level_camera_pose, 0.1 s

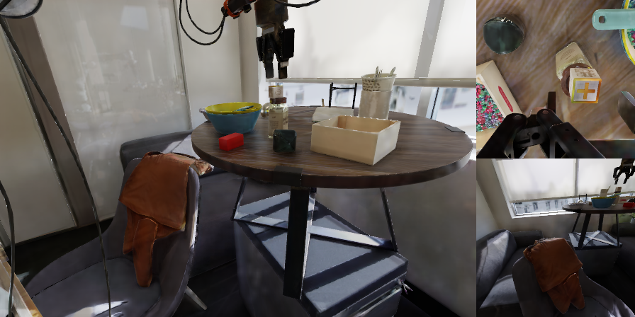R 95 24 624, 10 99 4, -36 0 93, 63. Camera 186, -2 36 93, 100 5 0
R524506406510599504464500593063

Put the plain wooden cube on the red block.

R524511407510599504465500593062
